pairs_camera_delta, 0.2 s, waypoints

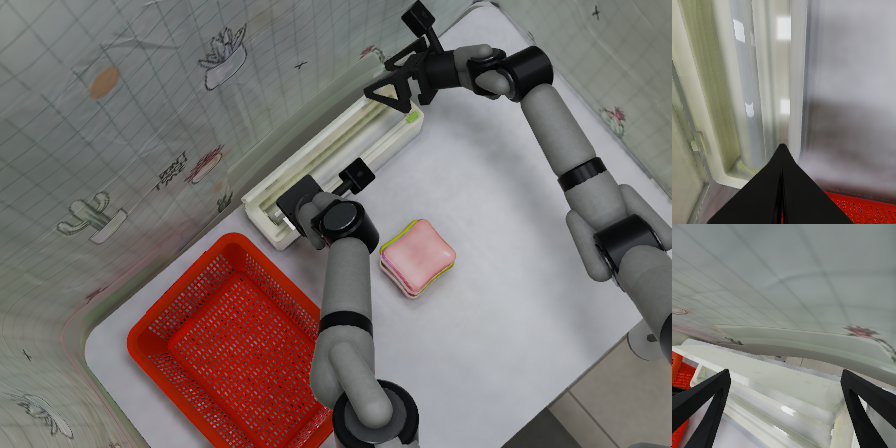R 74 -235 1181, -86 2 51, 39 -61 69, 90. L -48 -15 1196, -16 3 99, 63 77 8, 0. Camera 1245, 0 -23 -97

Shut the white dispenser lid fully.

R: position x=+6 y=+22 z=+2 rotation rx=-1.1 ry=+2.2 rz=-0.1 | L: position x=+2 y=+5 z=+6 rotation rx=-0.1 ry=+0.5 rz=+0.1
